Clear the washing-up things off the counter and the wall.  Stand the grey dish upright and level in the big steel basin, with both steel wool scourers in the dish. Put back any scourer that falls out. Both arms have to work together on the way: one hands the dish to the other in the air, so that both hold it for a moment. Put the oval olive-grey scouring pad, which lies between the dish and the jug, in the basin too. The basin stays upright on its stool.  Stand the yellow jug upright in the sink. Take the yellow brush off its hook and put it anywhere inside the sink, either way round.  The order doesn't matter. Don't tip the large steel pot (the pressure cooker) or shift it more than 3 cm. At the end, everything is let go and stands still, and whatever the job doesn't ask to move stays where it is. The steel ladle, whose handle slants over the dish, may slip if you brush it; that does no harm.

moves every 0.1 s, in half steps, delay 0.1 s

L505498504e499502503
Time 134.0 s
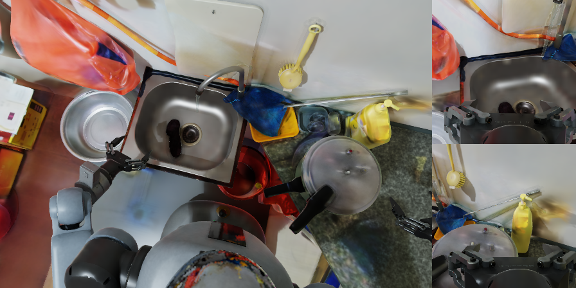C577 R626687264489557581599498515103e587663127 L437728308538560570589498454104e419693165

L516492516505500497500e501510509
L534480533511502491500e501520518
L550468549516502488500e501530530
L563458563520502486500e500538539
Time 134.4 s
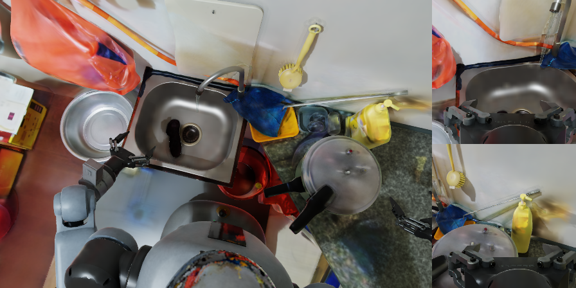C577 R626687264489557581599498515103e587663127 L441726312541554573588497453104e419696167

L582442572521504481500e500546551
L593428579524504479500e500552563
L604412582530504475500e502554571
L614396579529506471500e506554580
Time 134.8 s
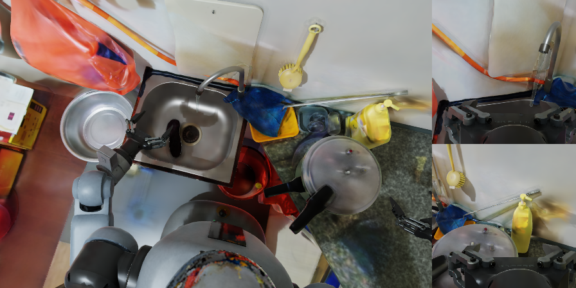C577 R626687264489557581599498515103e587663127 L458712328549535580587492451104e419706178

L621384575528506469500e506556592
L626370567528506469500e507552603
L633360552527510468500e508546612
L634352537525510467500e508540620
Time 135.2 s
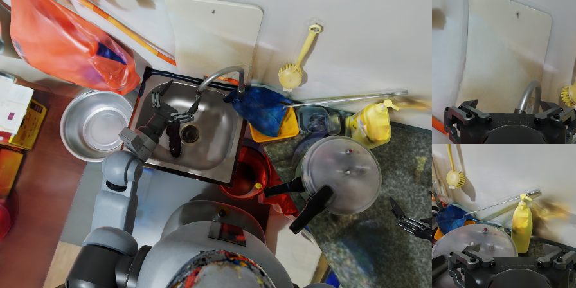C577 R626687264489557581599498515103e587663127 L483687342556505582582484445104e421716198

L633352524522512466500e511532628
L634354507519514470500e512522635
L631366494514514473500e511510640
L632374475511518475500e512498642
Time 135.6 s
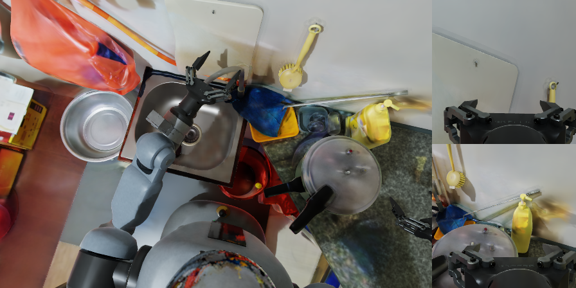C577 R626687264489557581599498515103e587663127 L510657346561480577572474436104e423722224

L629392463509518481500e512486642
L624412454506516487500e511472640
L620436448501516495500e511460637
L612456445500516500500e511448633
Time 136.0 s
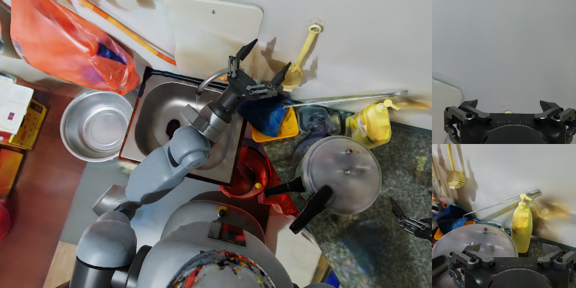C577 R626687264489557581599498515103e587663127 L536636338566468568560467427104e425718253

L601478447500512504500e509438625
L591504453497508511500e506428617
L579526460496506516500e505422606
L560542472498500520500e501416597
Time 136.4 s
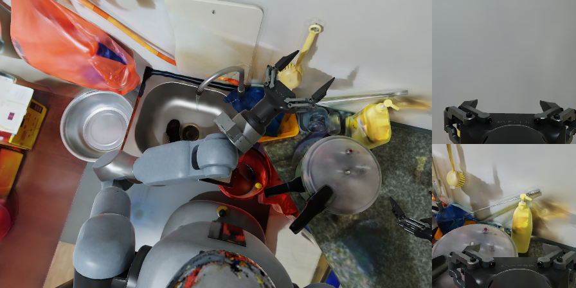C577 R626687264489557581599498515103e587663127 L556634328572473564556467423104e427705278

L543558486499494522500e500412586
L527566498499492526500e498410575
L509570511500488528500e496410565
L491566524501484525500e495412554
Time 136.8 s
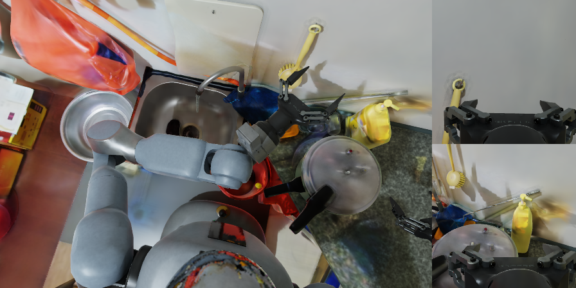C577 R626687264489557581599498515103e587663127 L564646326572487568564476427104e427687295

L480566533501484525500e494418545
L468558540503482524500e493422535
L460550542503480521500e494430529
L458542539504482519500e494438522
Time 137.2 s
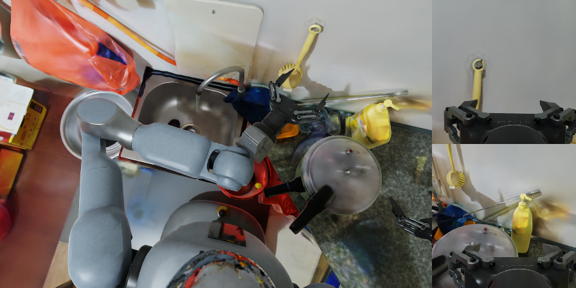C577 R626687264489557581599498515103e587663127 L559659332565499576576488436104e426671304

L460532538504484514500e493448516
L464524533503486512500e495458512
L470516525502490511500e495470508
L481508516501494506500e498482504
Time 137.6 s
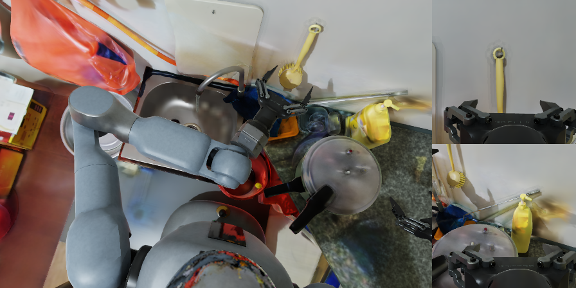C577 R626687264489557581599498515103e587663127 L552666338556504583583497444104e426661308

L491502508e499492503
L498500504
hold
hold
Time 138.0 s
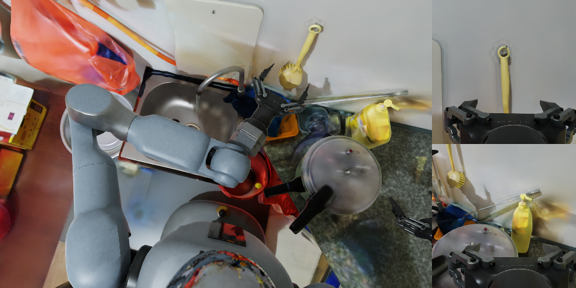C577 R626687264489557581599498515103e587663127 L551666340554504584584499445104e425659308

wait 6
L506502515500500500460
L516504528500500500460
L526504545502500499460
L534500554501500497465
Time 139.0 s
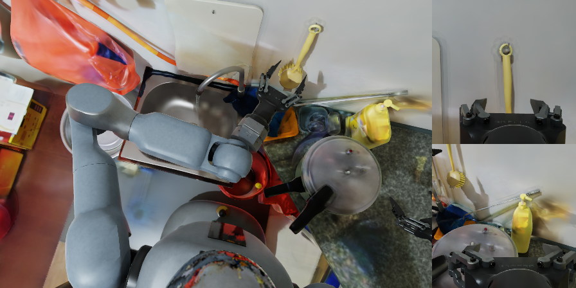C577 R626687264489557581599498515103e587663127 L552667344554505584584499446069e426659308

L528500551500498500477e517512501
L523498540500500500488e514512501
L519504524
L514502520
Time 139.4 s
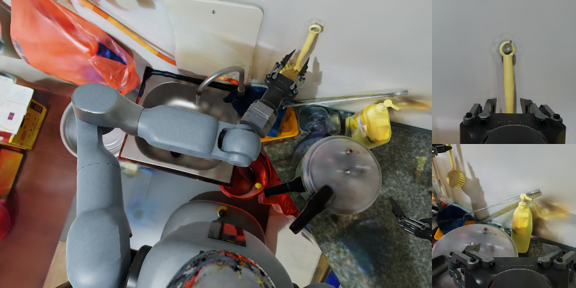C577 R626687264489557581599498515103e587663127 L557668353554504584584499446041e429660309

L510500508500500500460
L505500501502500499460
L505498497502500499472
L503500498500500500487
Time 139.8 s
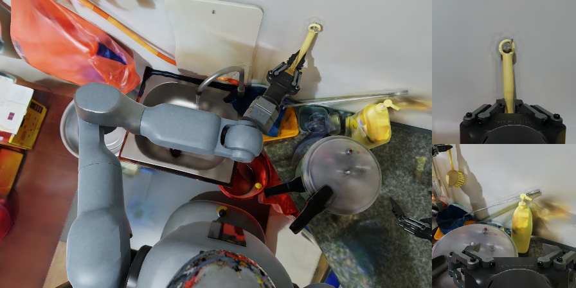C577 R626687264489557581599498515103e587663127 L559668355554504584584499446014e430660309

L503500498500502500488
L503500498500502500488
hold
L500490500
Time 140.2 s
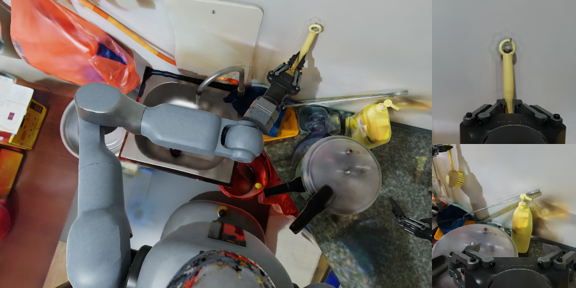C577 R626687264489557581599498515103e587663127 L559668355554504584584499446013e430660309

L499482498
L497480488
L495484475
L491476466
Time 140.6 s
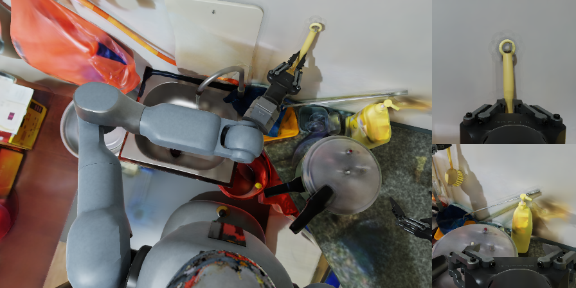C577 R626687264489557581599498515103e587663127 L559666354554504584584499446013e430659309

L488464460
L487450454
L486446448e497498499
L491464466e499504498
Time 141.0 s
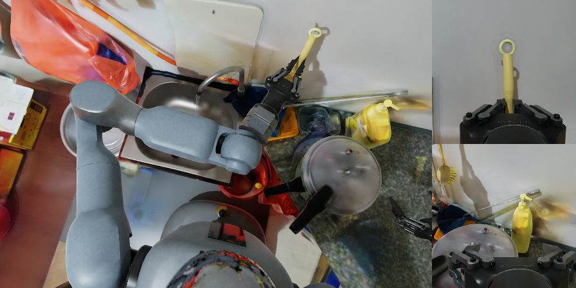C577 R626687264489557581599498515103e587663127 L556659346554504584584500446013e429658309

L498488485
hold
hold
hold
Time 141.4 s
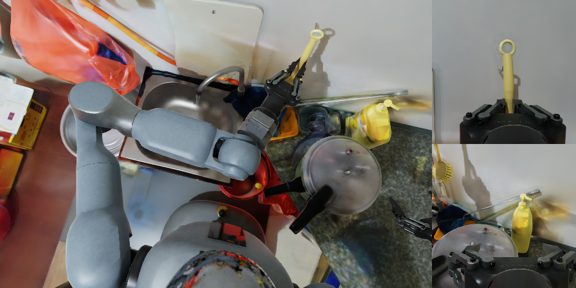C577 R626687264489557581599498515103e587663127 L555656343554504584584499446012e428658309

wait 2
L502506496499502503490e498496501
L511522487504510514490e490478503
L516548472508520530490e479454503
L507578465508526544490e466434501
L488610460505532555490e456418496
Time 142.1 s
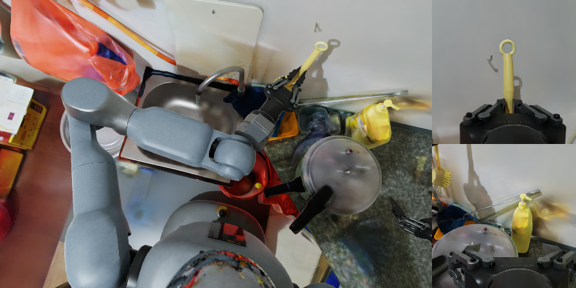C577 R626687264489557581599498515103e587663127 L557664339561511578577514438012e425651309

L459638462499532561490e447406489
L418664463491528568490e444402480
L374674460482524568490e439402468
L336668455472518567490e436406459
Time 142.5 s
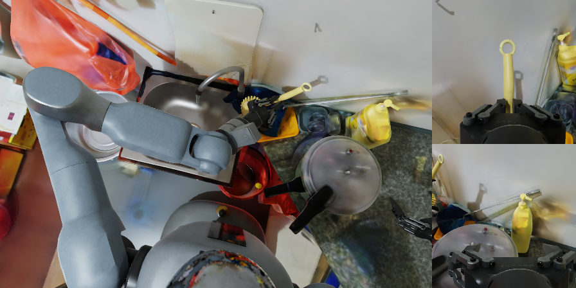C577 R626687264489557581599498515103e587663127 L546696331565545562547540422012e414633306

L311652444465510563490e437414452
L306626431460502554490e441426447
L314600417458498546490e445440446
L338572410458494534490e452452450
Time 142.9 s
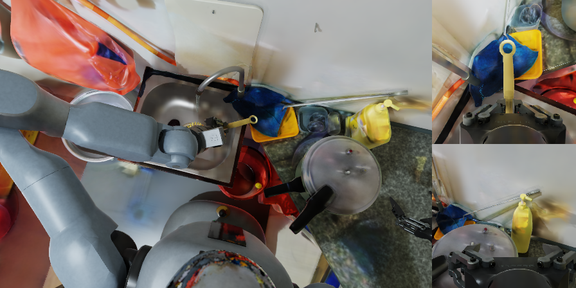C577 R626687264489557581599498515103e587663127 L508728317539583539525531408012e401617296

L370548414461492525490e460464456
L408528431471492517490e471476466
L450512458485496509490e483488480
L481504483495500503490e493494492
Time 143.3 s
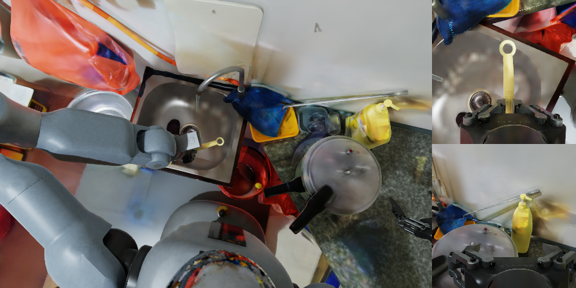C577 R626687264489557581599498515103e587663127 L484737302523596518526512404012e394610288

L495500496
hold
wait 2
L497508511501500502490e506502506
L491526545509502507490e518512522
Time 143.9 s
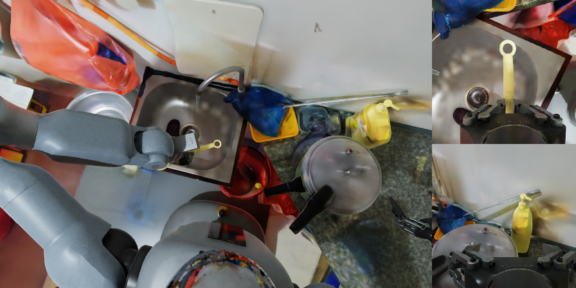C577 R626687264489557581599498515103e587663127 L482738301522596517526511404012e394610288

L483554589516508511490e534526538
L476578624522512517490e547542551
L473596639526516520490e556560560
L475608643528520520490e561574559
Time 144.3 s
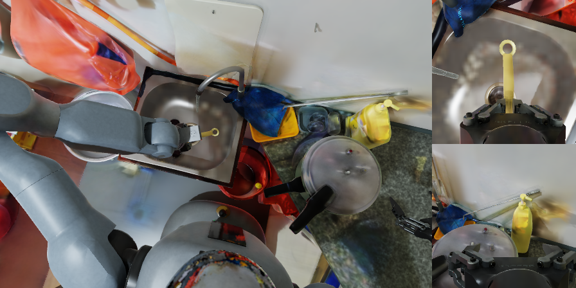C577 R626687264489557581599498515103e587663127 L479750319515595528516526405012e401617296

L482616631528522520490e565588555
L494616615526524520490e564596546
L502608594524526516490e557596534
L508594572520522514490e547588521
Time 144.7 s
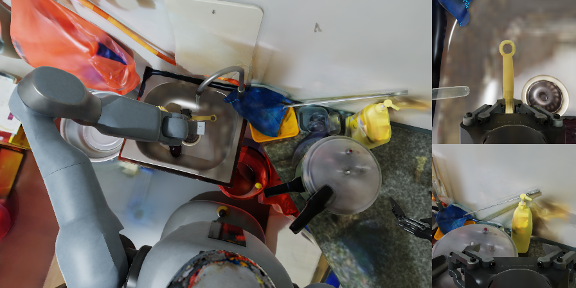C577 R626687264489557581599498515103e587663127 L478773343509589545493545411012e413634306

L507574547513516511490e538570513
L507544528508510505490e524542505
L502516515e508516502
L504502507
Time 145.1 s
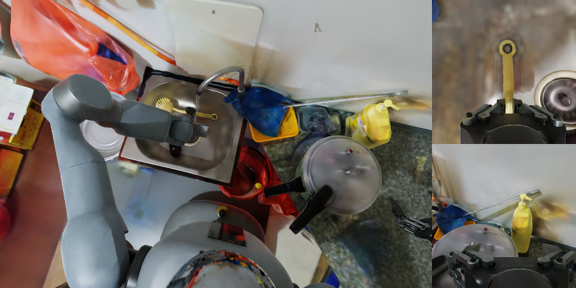C577 R626687264489557581599498515103e587663127 L479786351509586551481552417012e420646309

L504500502
L504500502
L504500502
L504500502
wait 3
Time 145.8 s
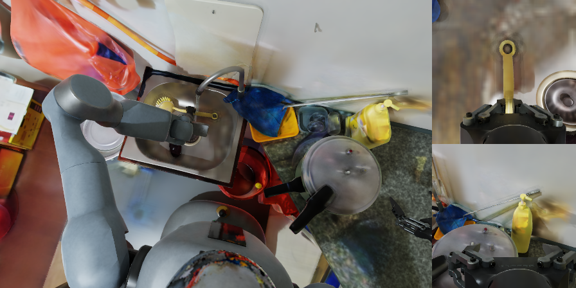C577 R626687264489557581599498515103e587663127 L479786352509585551481552417012e420646309

hold
L500500500500500500529
L500500500500500500529
L501498497500500500522
L501496497500500500507e529478510
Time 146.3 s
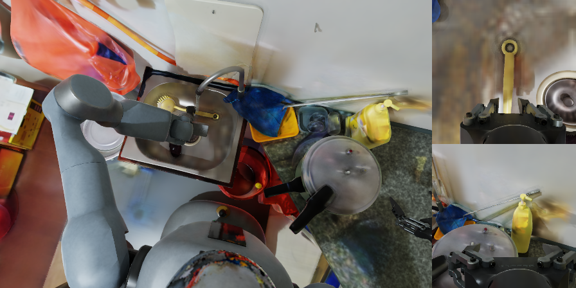C577 R626687264489557581599498515103e587663127 L479786352509585551481552417035e421646309

L497482490e530460512
L493464488
L482442478495496491500
L471426471487490482500
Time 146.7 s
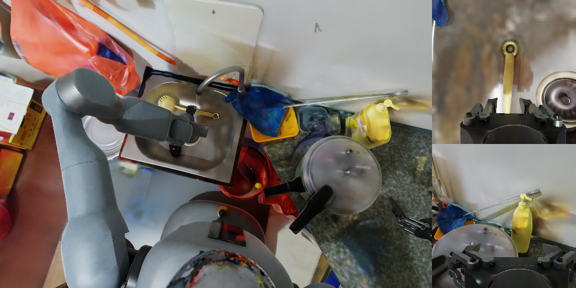C577 R626687264489557581599498515103e587663127 L479781350510586550482551416039e422638309

L461416481482486478500e432404464
L459412485481484476500e430406453
L449408500484484477500
L442412500482486478500
